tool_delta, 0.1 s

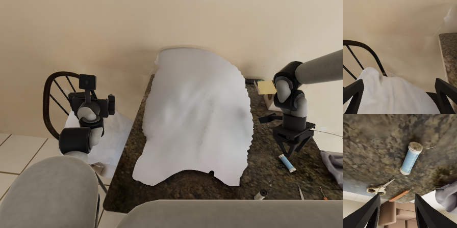R 386 472 295, 20 90 -39, 90 -1 45, 42. L -265 389 472, -12 23 96, 98 17 8, 89. Base. Camera 560, 0 71 70, 100 0 0

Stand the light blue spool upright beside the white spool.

R501510505504502507501 L500500500 B500500500
